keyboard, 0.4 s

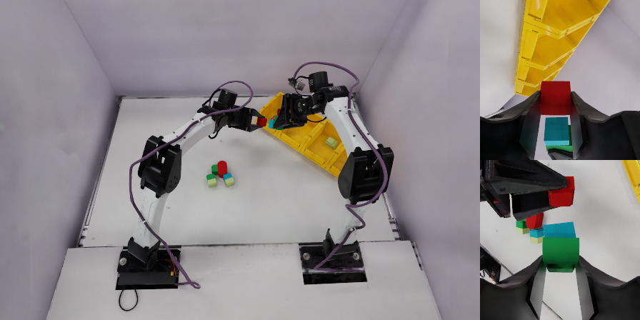R 141 735 588, -63 70 33, 77 55 32, 31. L 75 786 644, 65 63 42, 18 -67 72, 31. Camera 947, 0 86 51, 100 0 0

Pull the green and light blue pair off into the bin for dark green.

R> x31 L> x31
